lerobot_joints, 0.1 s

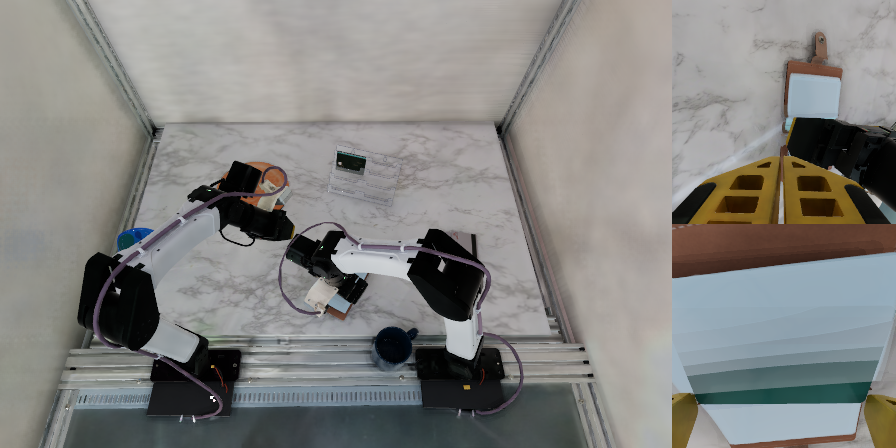R joints 62 109 72 -53 13 -84, 199 -28 28, 19 -11 -97, 58 81 2, 85. L joints -22 86 63 -43 31 -11, 274 91 142, 11 -62 -78, -36 -75 55, 0. Camera -173 -10 954, 51 -1 -86, -1 -100 1
{"right_j1.pos": 62.0, "right_j2.pos": 109.5, "right_j3.pos": 72.3, "right_j4.pos": -52.7, "right_j5.pos": 12.9, "right_j6.pos": -84.0, "right_grip.pos": 91, "left_j1.pos": -22.1, "left_j2.pos": 85.6, "left_j3.pos": 62.8, "left_j4.pos": -43.2, "left_j5.pos": 31.1, "left_j6.pos": -11.1, "left_grip.pos": 0}

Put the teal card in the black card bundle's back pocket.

{"right_j1.pos": 62.5, "right_j2.pos": 109.1, "right_j3.pos": 71.3, "right_j4.pos": -51.6, "right_j5.pos": 13.1, "right_j6.pos": -87.6, "right_grip.pos": 88, "left_j1.pos": -22.1, "left_j2.pos": 85.6, "left_j3.pos": 62.8, "left_j4.pos": -43.2, "left_j5.pos": 31.1, "left_j6.pos": -11.1, "left_grip.pos": 0}
